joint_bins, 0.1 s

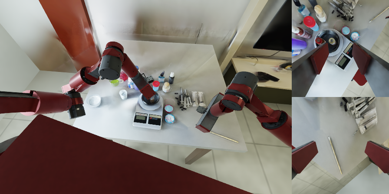R joints 166 -80 -155 -97 56 109 0, 482 -141 107, 34 0 -94, 90 -28 33, 92. L joints -123 -85 147 -123 -30 108 -35, 481 141 178, 24 -35 -91, -67 -74 11, 45. Torso joints 568. Base. Head 20 54. Camera 93 23 711, 55 19 -81, 34 -94 1

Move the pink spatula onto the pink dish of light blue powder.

128 128 128 128 128 128 128 254 127 130 127 128 121 124 140 123 128 128 128 128 128 128
